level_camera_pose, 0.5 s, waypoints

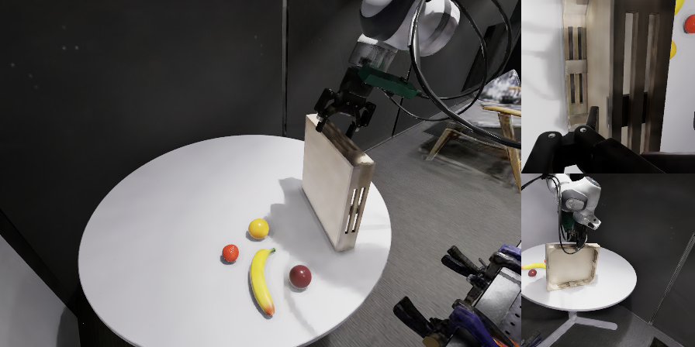R 175 304 601, -35 93 -10, -91 -37 -19, 88. Camera 585, -2 57 82, 100 4 0
R544576400465593490409463481088

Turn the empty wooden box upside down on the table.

R545581402500600500402500482088
